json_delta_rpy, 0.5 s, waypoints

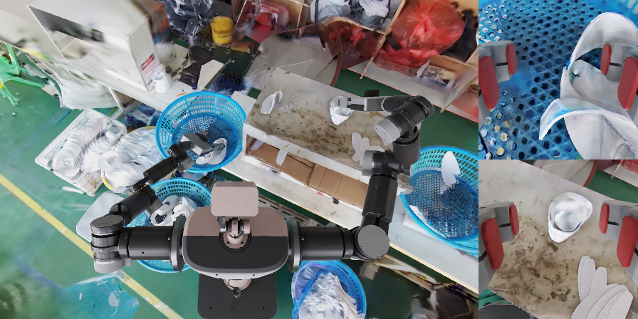R 545 -462 197, 67 0 -74, 0 -100 0, 106. L 695 145 -330, 58 -35 -73, -62 -77 -13, 106. Camera -165 -9 1028, 47 0 -88, 0 -100 0

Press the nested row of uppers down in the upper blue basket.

{"right": {"position": {"x": 0.0, "y": 0.0, "z": -0.2}, "rotation": {"roll": 0.0, "pitch": 0.1, "yaw": 0.0}}, "left": {"position": {"x": -7.4, "y": 2.3, "z": -1.4}, "rotation": {"roll": 0.8, "pitch": 1.2, "yaw": -2.9}}}
